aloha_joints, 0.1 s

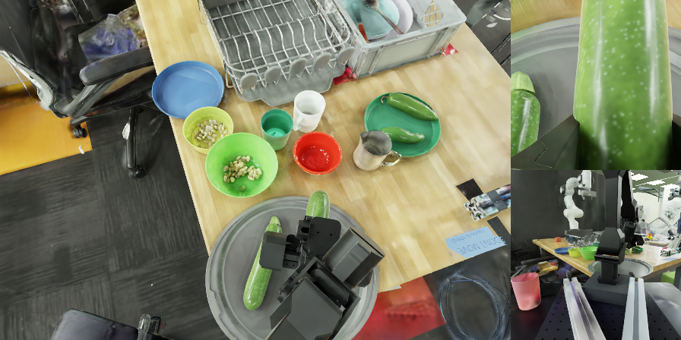R joints -10 88 40 -9 -20 -27, 349 -1 95, 56 25 -79, 40 -92 -1, 35. Camera 164 6 743, 35 24 -91, 56 -83 0
[-0.172, 1.536, 0.693, -0.149, -0.348, -0.479, 0.40]

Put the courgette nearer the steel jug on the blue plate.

[0.059, 1.523, 0.731, -0.122, -0.258, -0.309, 0.34]
